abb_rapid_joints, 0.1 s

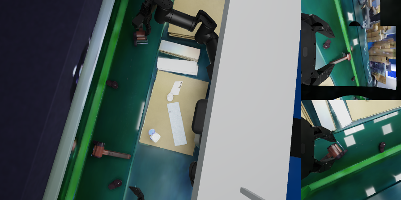R joints -45 -68 28 -74 11 21 93, 506 -548 163, 15 13 -98, 92 -39 9, 73. L joints 33 45 68 -134 44 67 -46, 374 454 242, 75 -31 -59, -37 -93 1, 108. Camera 297 104 1308, 4 -17 -98, -98 -22 0
T_ROB_R: MoveAbsJ [-45.2,-67.8,27.7,-74.2,11.1,20.9,93.5], vmax, fine, tool0;
T_ROB_R: g_MoveTo 73.0;
T_ROB_L: MoveAbsJ [33.2,44.8,68.2,-133.5,44.2,66.7,-46.5], vmax, fine, tool0;
T_ROB_L: g_MoveTo 107.8;

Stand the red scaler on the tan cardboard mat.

T_ROB_R: MoveAbsJ [-50.0,-67.1,32.9,-69.1,12.7,14.7,93.7], vmax, fine, tool0;
T_ROB_R: g_MoveTo 72.3;
